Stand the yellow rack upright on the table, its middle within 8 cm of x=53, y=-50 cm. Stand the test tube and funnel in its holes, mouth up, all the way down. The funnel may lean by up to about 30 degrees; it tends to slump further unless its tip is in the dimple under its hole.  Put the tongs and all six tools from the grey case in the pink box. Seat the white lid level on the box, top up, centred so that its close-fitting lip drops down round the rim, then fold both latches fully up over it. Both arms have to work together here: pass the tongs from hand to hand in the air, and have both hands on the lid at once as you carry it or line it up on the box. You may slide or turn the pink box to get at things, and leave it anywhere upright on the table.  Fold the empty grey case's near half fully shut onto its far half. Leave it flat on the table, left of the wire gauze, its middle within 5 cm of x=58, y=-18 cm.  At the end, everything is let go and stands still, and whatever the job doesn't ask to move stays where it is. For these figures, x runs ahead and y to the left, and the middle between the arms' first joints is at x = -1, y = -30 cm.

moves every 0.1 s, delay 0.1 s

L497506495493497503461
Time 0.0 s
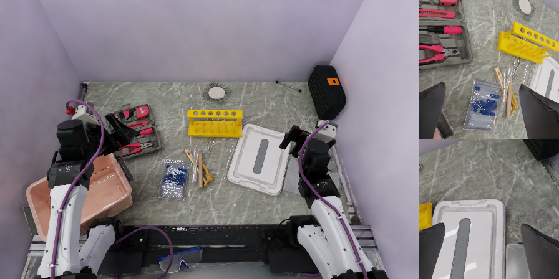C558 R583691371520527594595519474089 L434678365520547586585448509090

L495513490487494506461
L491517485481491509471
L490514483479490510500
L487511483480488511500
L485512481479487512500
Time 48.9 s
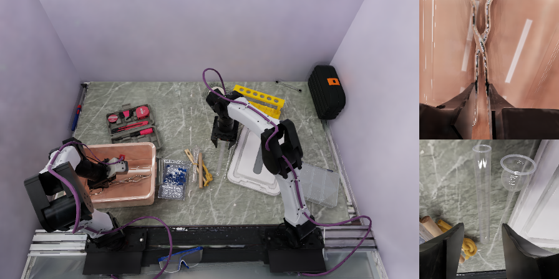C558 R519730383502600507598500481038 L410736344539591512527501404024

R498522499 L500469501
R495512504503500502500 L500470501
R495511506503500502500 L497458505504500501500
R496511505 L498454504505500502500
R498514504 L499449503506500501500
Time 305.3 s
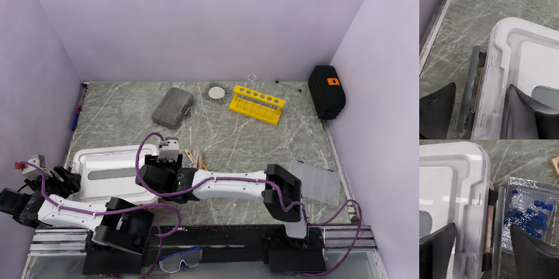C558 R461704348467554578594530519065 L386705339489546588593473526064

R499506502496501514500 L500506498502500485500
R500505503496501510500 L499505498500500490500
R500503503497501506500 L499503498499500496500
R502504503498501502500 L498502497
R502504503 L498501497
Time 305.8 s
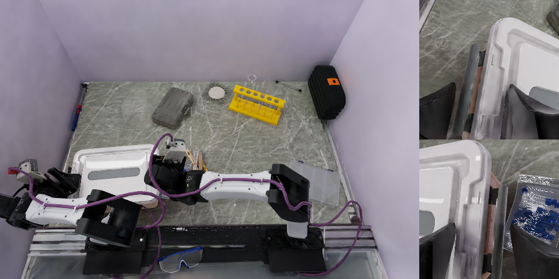C558 R460706348460551576589542518065 L387706339495543590587458525064

R502504503 L498501497
R502504503 L498501497
R502504503 L498501497
R502504503 L498501497
R502504503 L498501497
R503504503 L498501497
R502504503 L498501497
R502504503 L498501497
R503504503 L498501497
R502504502498501501493 L499501498497500501493
R501504501498501501493 L500501498497500501493
R501504501498501500486 L500501498497500502486
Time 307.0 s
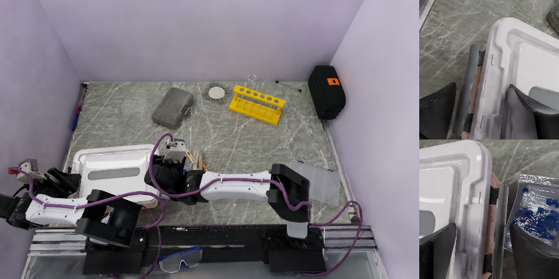C558 R460706348460551576589543518062 L387706339496543590587457525063

R502504501499502500486 L500501497497500502486
R501503500499501500493 L500502497497500501493
R501503500499501500493 L500502498497500499493
R500503500499501500493 L501501498497499498486
R500503499 L502501498497499498493
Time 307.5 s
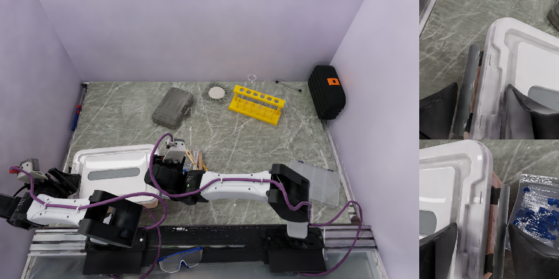C558 R460706348459551576588543519061 L387706339495543590589460523060

R499502499499501499490 L502500498497498500493
R499502499 L502500498496498501493
R498501498499501496490 L503500498496498502490
R498500498500501494490 L503501498495498502490
R498500498500501493490 L503502498496498502490
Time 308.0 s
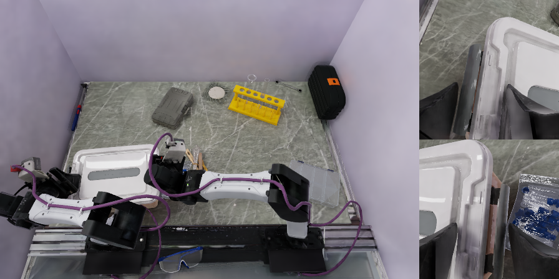C558 R460705348460552576589542518060 L387705339494544590591465524058

R498500498501501493490 L503502498496498501490
R497501498501501494490 L503502498496497501490
R497501498501501493490 L503501499497497501490
R497501498501501494490 L502501499497497501486
R497501498501501493490 L502502499497497500486
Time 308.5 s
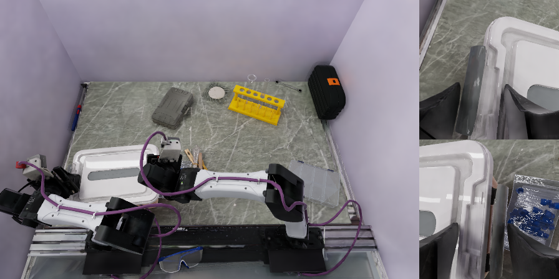C558 R460704348465554576593533519057 L388704339489546588594476524053

R497501498501501494490 L502502499497497499486
R497502498501501493490 L501503499497496499486
R497502498501501494486 L499502498497496501486
R498502498501501494493 L498502498496496503493
R498503498501501496486 L498502498497497502493
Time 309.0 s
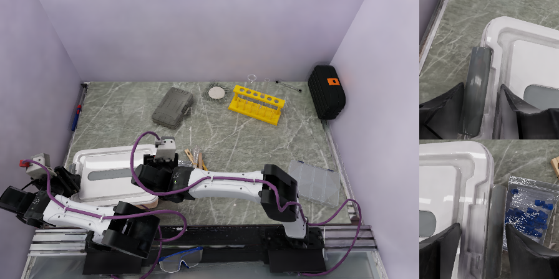C558 R459704348470556577595524519053 L389704339487546588595479525044

R498503498500501498493 L498502498497497501493
R498504498500501499493 L498503499498498500490
R498504498499501499493 L498503499498498500490
R498504498 L498503499498498500490
R498504498 L498503499498498500490
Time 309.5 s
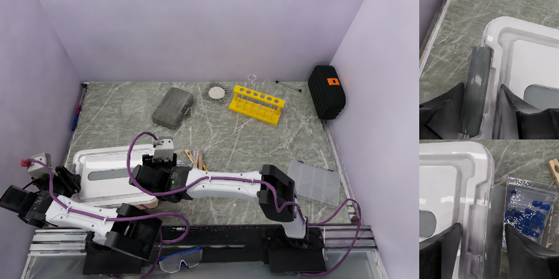C558 R459703348472556578596522519052 L389703339486547587595481525044

R498504498 L498503499498498500490
R498504498 L498503498498498500490
R498504498 L498503499498498500490
R498504498 L498503499498498500490
R498504498 L498503499498498500490
R498504498 L498503498498498499490
R498504498 L498503499498498499490
R501505500499501501514 L498503499498498499490
R503506502499501501512 L498503498498498499490
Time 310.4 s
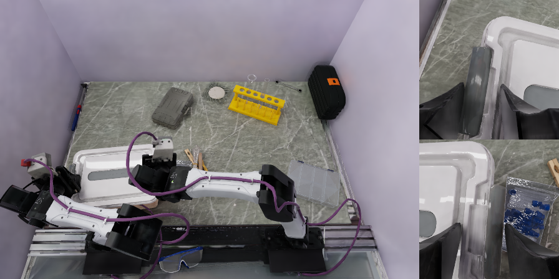C558 R459703348472556578596521519052 L389703339486547587595481525044

R503506502499501501510 L498503499498498499490
R500505501499501503500 L498503499498498499490
R502506502498501503500 L498503499498498499490
R502507502498501507500 L498503499
R501507502497500510500 L498503499498498499490
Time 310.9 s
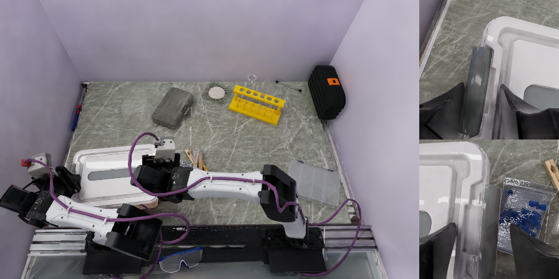C558 R461704348472555579596522519064 L389703339486547587595481525044

R500507502496500513500 L498503499498498499490
R500507502495500514500 L498503499498498499490
R500506502495501514500 L498503499498498499490
R500506502495501514500 L498503498498498499490
R501505502496501510500 L498503499
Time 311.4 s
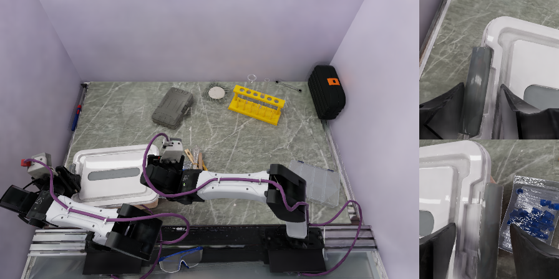C558 R460705348463552577591537519064 L389703339486547587595481525044

R501503502497501506500 L498503499498498499490
R502503502 L498503499498498499490
R503504502 L498503499
R503504502 L498503499498498499490
R503504502 L498503498498498499490
R503504502 L498503499
R503504502 L498503499
R503504502 L498503499498498499490
R503504502 L498503498498498499490
R503504502 L498503499498498499490
R503504502 L498503499498498499490
R503504502 L498503499498498499490
R502504502499501500493 L498503499
R502504501499501500493 L498503499498498499490
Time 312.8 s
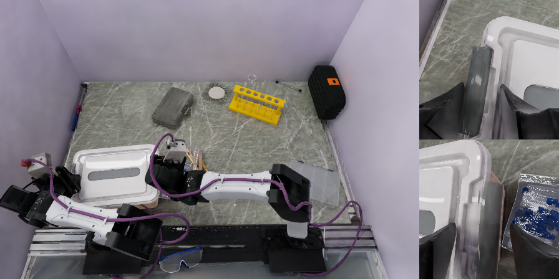C558 R460706348459551576588543518063 L389703339486547587595481525044

R501504501499501500486 L498503499498498499490
R502504501499502499486 L498503498498498499490
R503504501499502498486 L498503498498498499490
R504505502499502497486 L498503498498498499490
R504505501499502497486 L498503498498498499490
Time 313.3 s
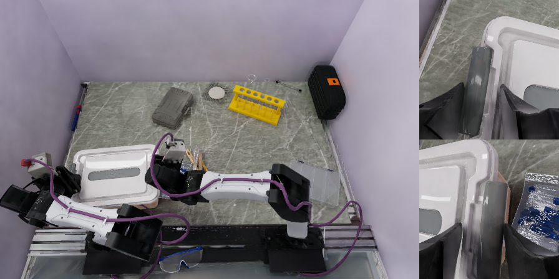C558 R459705347457551575587546519049 L389703339486547587595481525044

R504505501500502497493 L498503498498498499490
R504504502500502497493 L498503498498498499490
R503504502500502497493 L498503498498498499490
R502503501500502496490 L498503498498498499490
R502503501500502494490 L498503498498498499490
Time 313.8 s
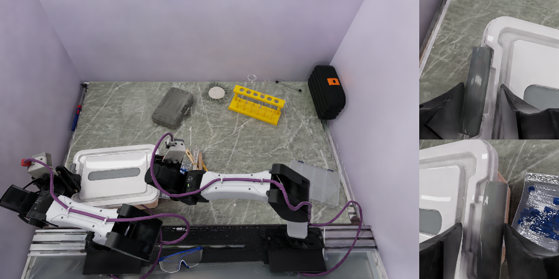C558 R459705347457551575587545519049 L389703339486547587595481525043

R501503501501502493490 L498503498498498499490
R501502501501501492490 L498503498498498499490
R501502500502501492490 L498503498498498499490
R501503500502501492490 L498503498498498499490
R501503501502501491490 L498503498498498499490
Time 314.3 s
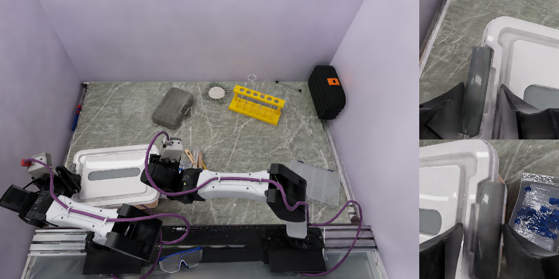C558 R459705347460553575590540519047 L389703339486547587595481525043

R501503501502501491490 L498503498498498499490
R501503501502501491490 L498503498498498499490
R500502501503501490490 L498502498498498499490
R500502501504501490490 L498502498
R500502500504501489490 L498503498
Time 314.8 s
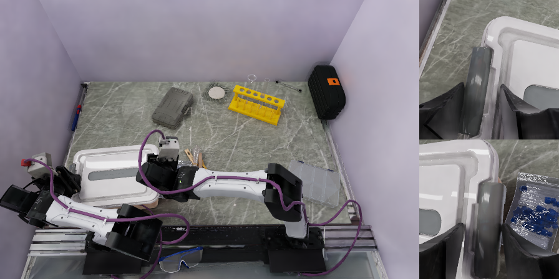C558 R458704347464556575592534519045 L389703339486547587595481525043

R500502500504501490490 L498503498
R500503501504500490490 L498502498
R500503501503500492490 L498503498
R500504501503500494490 L498502498
R500504501503500495490 L498503498
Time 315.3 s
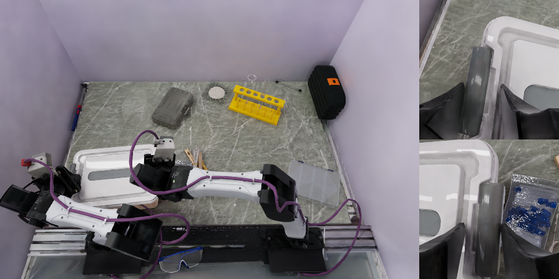C558 R458704347469557576595526519043 L389703339486547587595481525043

R500504501502500496490 L498502498
R500504501502500496490 L498502498
R500504501502500496490 L498503498
R500504501502500496490 L498502498
R500504501502500496490 L498502498
R500504501502500496490 L498503498
R500504501502500497490 L498502498
R500504501502500497490 L498503498
R500504501502500497490 L498502498
R500504501502500497490 L498503498
R500504501502500497514 L498502498498498500514
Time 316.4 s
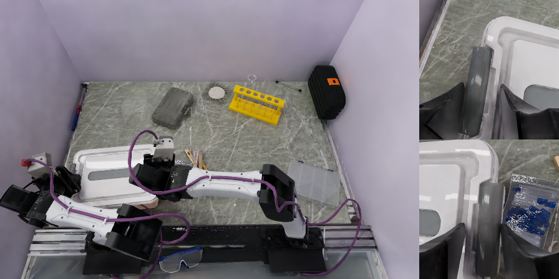C558 R458703347470558576595525519043 L389703339486547587595481525043

R500504501503500497507 L498503498498498500507
R500504501502500497505 L498503498498498500505
R496504500 L502502500
R497504501 L502502499
R497504501 L501502499
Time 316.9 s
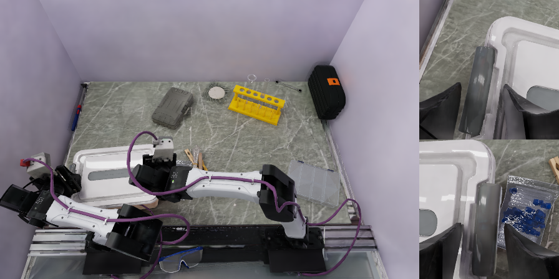C558 R459703347471557577596522519050 L388704338484548586594481528051

R497504501 L501502499
R498503502 L501501499
R499502503 L501500498
R499502503 L501500498
R500501504 L501499498
R500499504 L502497498
R500498504 L502495498
R499496504 L502493498
R498494504 L502491498
R497491504 L502489498
R497489505 L502486499
R496487505 L502484500
R495485505501502502500 L502482501
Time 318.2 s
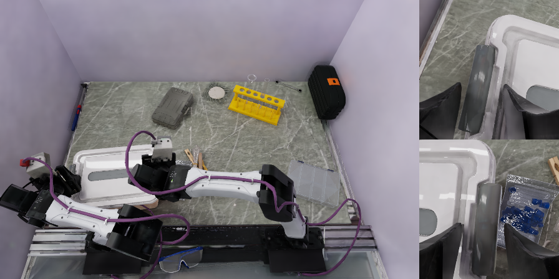C558 R459703347472558576596520520050 L388704337484550585593480530051

R494483506502502503500 L501478502503502502500
R494480506502503504500 L501475503504503502500
R494476506502503505500 L501471505504503503500
R494472507502503506500 L500467506506504503500
R494465507503503507500 L500460508507504505500
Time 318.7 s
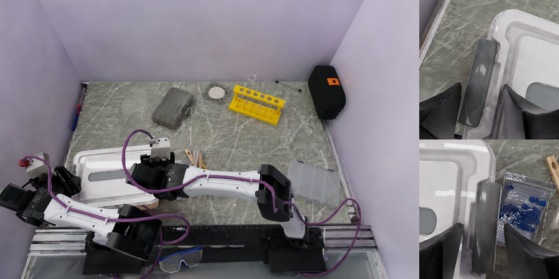C558 R459703346474561575596516521050 L389704335483555581592479534050

R493457508504503508500 L498452509508505506500
R492449509505504509500 L498446511510506507500
R491441511506505511500 L498442512511506507500
R488443512506505514500 L502452512511507505500
R485446513507506517500 L506462512511507504500
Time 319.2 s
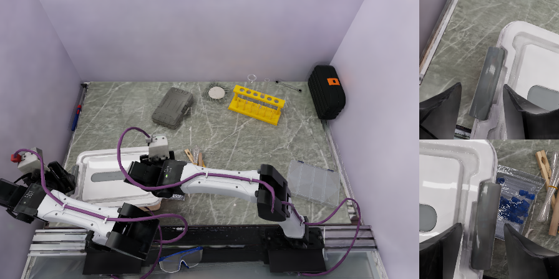C558 R462701345478566572597507523050 L387697335481557580591481536050

R483452514508506519500 L507469512511507504500
R478452515508506522500 L506471512511507504500
R474451516509506524500 L505470512511507504500
R473450516509506525500 L505470512511507504500
R473451516509506525500 L505471513511507504500
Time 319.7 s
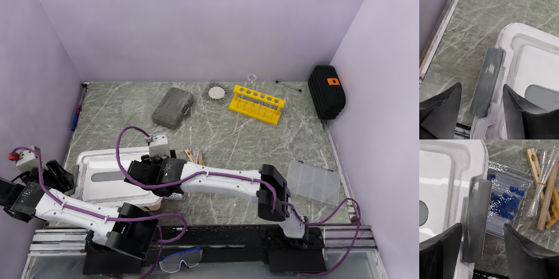C558 R465700344482568571597502523050 L387694334480558579591481536050

R476455515508506523500 L507477512511507503500
R481463513507505519500 L508485511509507501500
R486471509505504515500 L508490509508506499500
R489479506503502512500 L506492508506505499500
R491488503502501508500 L504493506505504500500
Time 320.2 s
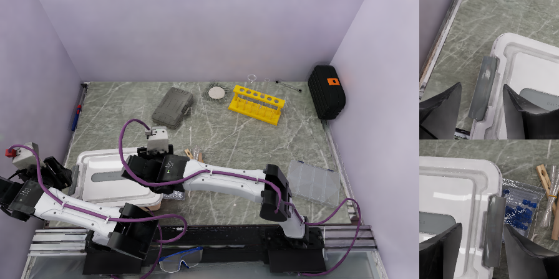C558 R460691347475560576597515520050 L388690336482553583593482532050

R493496501500500504500 L502495504503502500500
R496502499 L501497502
R498505499
R499506499
R499507499
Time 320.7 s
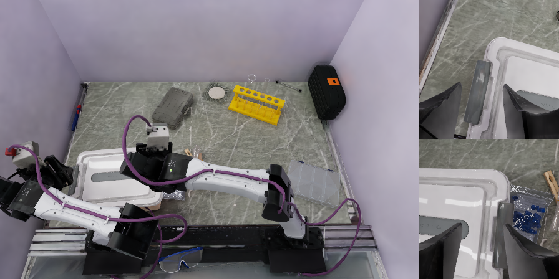C558 R458687348472557577596521519050 L389688338485550585594480528050

R499507499
R499507499
R499507498
R499507498
R499507498
R500508499
R500507499
R501505499
R501503499
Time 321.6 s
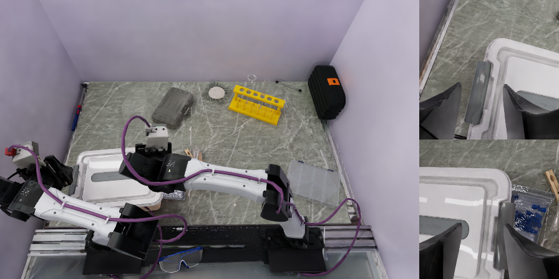C558 R457688348472557577596521519050 L389688338485549586594480528050

hold
hold
hold
hold
hold
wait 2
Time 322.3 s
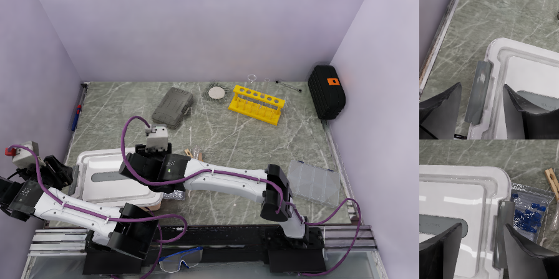C558 R458689347472558577596520520050 L389688338484550585594481528050

hold
hold
hold
hold
hold
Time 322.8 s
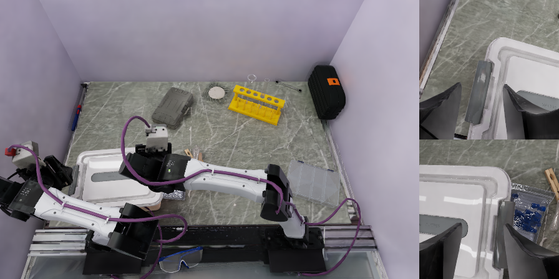C558 R458689347472558577596520520050 L388688338484550585594481529050

hold
hold
hold
hold
hold
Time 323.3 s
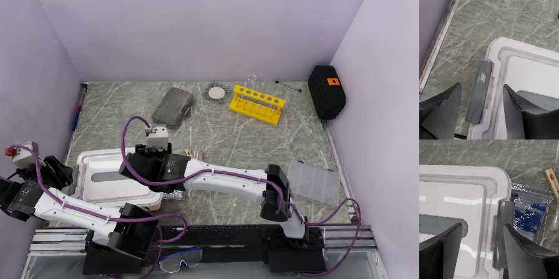C558 R458689347472558577596520520050 L388688338484550585594481529050

done
